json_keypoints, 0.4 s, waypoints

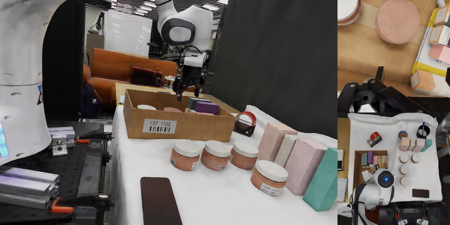R 513 293 163, 16 24 -96, 92 31 24, 89. Camera 183 -450 347, 31 90 -31, 95 -27 19
{"arm": {"points": [493.0, 263.8, 277.5, 462.6, 276.2, 150.0, 562.7, 309.6, 175.6]}}

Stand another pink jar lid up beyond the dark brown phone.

{"arm": {"points": [488.9, 415.5, 269.0, 436.6, 416.2, 148.1, 545.1, 419.5, 150.0]}}
